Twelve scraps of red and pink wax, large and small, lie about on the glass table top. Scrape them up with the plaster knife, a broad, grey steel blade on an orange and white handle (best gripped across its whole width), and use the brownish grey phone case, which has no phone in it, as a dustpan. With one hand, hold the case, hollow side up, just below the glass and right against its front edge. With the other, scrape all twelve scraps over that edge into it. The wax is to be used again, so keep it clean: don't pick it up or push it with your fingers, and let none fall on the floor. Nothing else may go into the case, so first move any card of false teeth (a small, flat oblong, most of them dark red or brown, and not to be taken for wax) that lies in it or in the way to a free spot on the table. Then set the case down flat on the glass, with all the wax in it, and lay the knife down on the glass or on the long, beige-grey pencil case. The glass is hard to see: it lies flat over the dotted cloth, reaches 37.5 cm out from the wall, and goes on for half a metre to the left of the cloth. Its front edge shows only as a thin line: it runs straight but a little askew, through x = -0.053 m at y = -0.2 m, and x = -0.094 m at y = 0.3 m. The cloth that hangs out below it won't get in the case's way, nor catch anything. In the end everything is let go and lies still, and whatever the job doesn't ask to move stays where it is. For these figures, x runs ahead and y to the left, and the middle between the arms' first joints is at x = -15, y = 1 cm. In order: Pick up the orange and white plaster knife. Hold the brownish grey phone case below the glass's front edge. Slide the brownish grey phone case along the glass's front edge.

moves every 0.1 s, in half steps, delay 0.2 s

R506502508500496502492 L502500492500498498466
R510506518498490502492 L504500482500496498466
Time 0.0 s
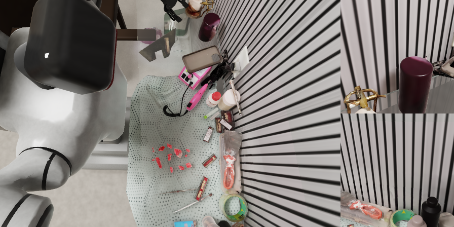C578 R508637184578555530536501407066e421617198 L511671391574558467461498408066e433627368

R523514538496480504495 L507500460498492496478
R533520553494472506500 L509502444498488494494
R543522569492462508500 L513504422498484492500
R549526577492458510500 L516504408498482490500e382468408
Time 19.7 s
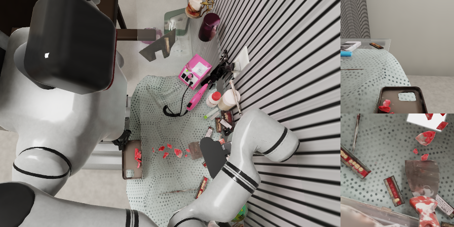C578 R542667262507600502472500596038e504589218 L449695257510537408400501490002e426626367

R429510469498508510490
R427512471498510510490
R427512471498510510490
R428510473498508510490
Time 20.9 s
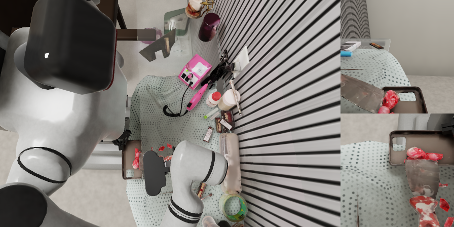C578 R499674248487599499491500600038e492601201 L449695257510537408400501490002e426626367

R504448504
R536458521502492494490
R557476539502486492490
R579484559502482490490e547460553
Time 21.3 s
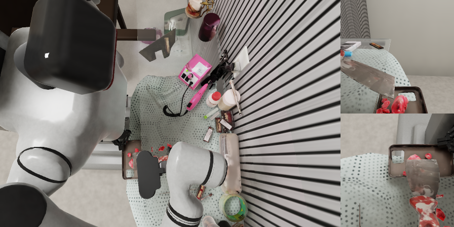C578 R497667248485599499491500600038e493598202 L449695257510537408400501490002e426626367

R595484572504480486490e547458563
R599482576504480486490
R597484576504478486490
R589486568504480486490
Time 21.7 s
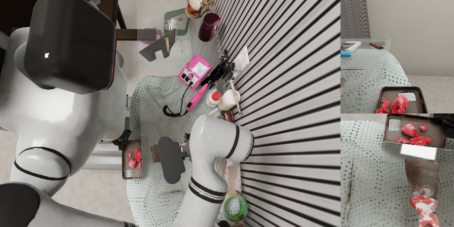C578 R514664260493600499477499597038e502591213 L449695257510537408400501490002e426626367

R579486561502484488490
R553490543502490492490
R533494531502494496490
R514498514
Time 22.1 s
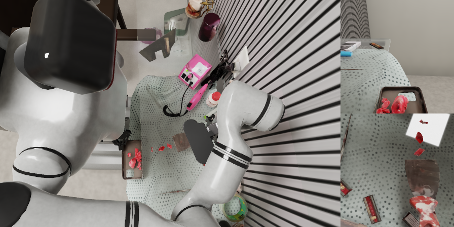C578 R532661273502600501465500594038e507586225 L449695257510537408400501490002e426626367

R504496506
hold
hold
R496500490500506500490
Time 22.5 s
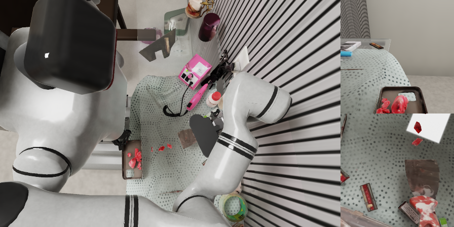C578 R534661275503600501463500593038e507585228 L449695257510537408400501490002e426626367

R492502480500510502490
R485508462500520502490
R479512452500528504490
R485528462498518504490
R496538480500508500490
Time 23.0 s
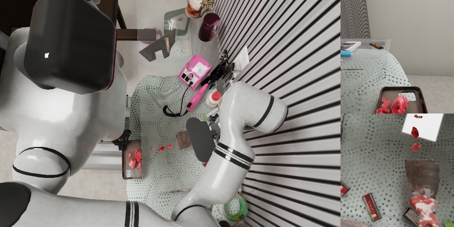C578 R532662270502600501474500597038e506586224 L449695257510537408400501490002e426626367

R498534496
R498526500
R486514500500500502490
R472508494498500504490
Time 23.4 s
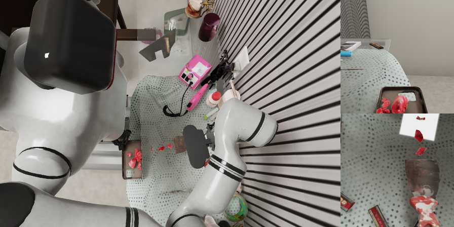C578 R531668266501600500480500598038e504590220 L449695257510537408400501490002e426626367

R448508489498500508490
R428512485498500510490
R422514483498498510490
R424512483498498510490
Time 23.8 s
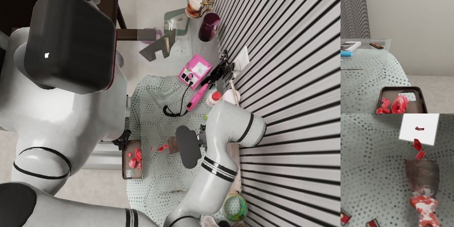C578 R523670265498600500480500598038e503593218 L449695257510537408400501490002e426626367

R422512483498500510490
R422512483498500512490
R426512485498498512490
R430510485498498510490e478530488
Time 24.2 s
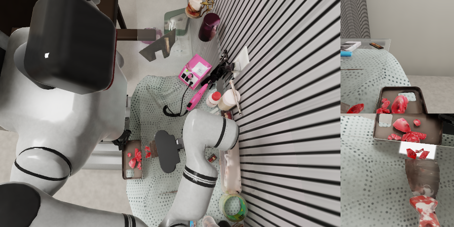C578 R508673262491600498480500598038e499598214 L449695257510537408400501490002e426626367

R452490491498500506490e490514494
R476472496
R508458502
R526452504502498496490
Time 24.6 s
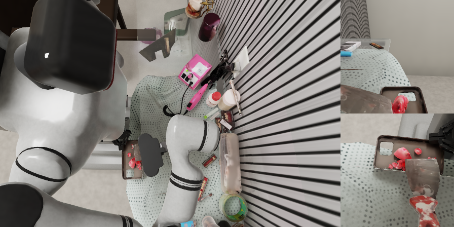C578 R496673259485599497481500598038e497601212 L449695257510537408400501490002e426626367

R556464509502500492490
R576478513502500490490e524458512
R566488513502500492490e518466510
R544490509500500494490
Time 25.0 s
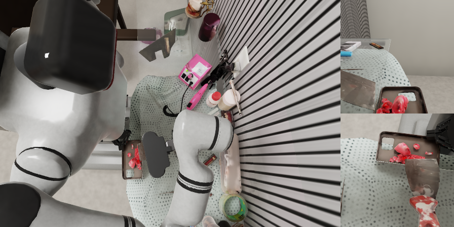C578 R503665261488599498480499598038e500596213 L449695257510537408400501490002e426626367

R518496506
R506498502
hold
hold
